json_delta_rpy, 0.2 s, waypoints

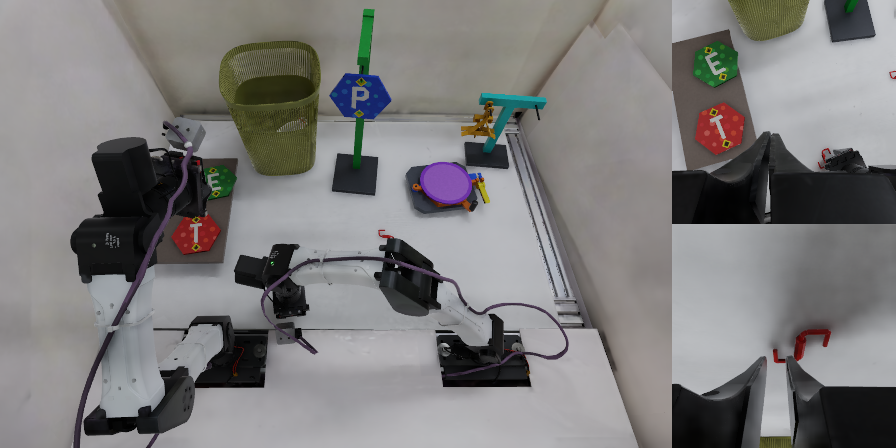R 147 151 23, 3 1 -100, -12 99 0, 17. L 215 276 375, 84 -22 -50, -25 -97 0, 0. Camera -190 44 943, 50 -1 -87, -1 -100 0

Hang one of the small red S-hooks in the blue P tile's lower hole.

{"right": {"position": {"x": 1.2, "y": 0.0, "z": -11.9}, "rotation": {"roll": -0.3, "pitch": 0.4, "yaw": -0.2}}, "left": {"position": {"x": -0.4, "y": 0.6, "z": 0.0}, "rotation": {"roll": -0.3, "pitch": 0.4, "yaw": 0.1}}}
